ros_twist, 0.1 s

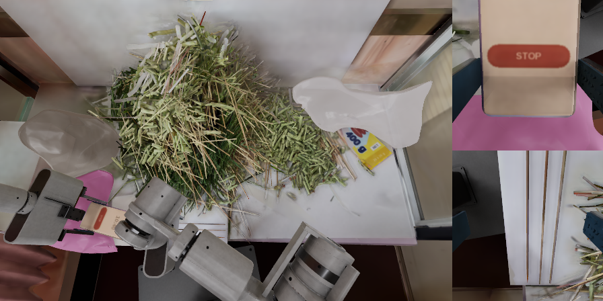R 362 -37 67, -1 0 -100, 98 -19 -1, 94. L 451 180 112, -13 -26 -96, -91 41 1, 76. Base. Camera 331 -198 776, 35 -3 -94, -17 -99 -3

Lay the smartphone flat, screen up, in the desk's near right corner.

right_twist: {linear: {x: 0.092, y: 0.188, z: 0.065}, angular: {x: 0.60, y: -0.31, z: -0.39}}
right_gripper: {position: 0.094}
left_twist: {linear: {x: 0.000, y: 0.000, z: 0.000}, angular: {x: 0.00, y: 0.00, z: 0.00}}
left_gripper: {position: 0.064}
cmd_vel: {linear: {x: 0.000, y: 0.000}, angular: {z: 0.00}}
